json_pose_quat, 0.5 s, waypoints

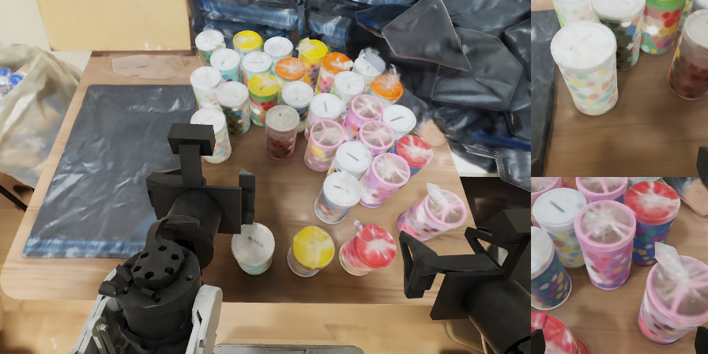R 364 -152 145, 81 4 -58, 6 -100 1, 85. L 455 152 135, 81 -2 -58, -3 -100 -1, 85. Camera 273 74 502, 44 0 -90, 2 -100 1
{"right": {"position": [0.364, -0.152, 0.145], "rotation": [0.010, -0.888, -0.029, -0.458], "gripper": 0.085}, "left": {"position": [0.455, 0.152, 0.135], "rotation": [0.002, 0.888, -0.016, 0.459], "gripper": 0.085}}

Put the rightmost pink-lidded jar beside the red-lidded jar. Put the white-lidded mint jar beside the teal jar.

{"right": {"position": [0.368, -0.199, 0.136], "rotation": [0.002, -0.885, -0.005, -0.465], "gripper": 0.086}, "left": {"position": [0.523, 0.182, 0.130], "rotation": [-0.001, 0.888, -0.003, 0.460], "gripper": 0.086}}
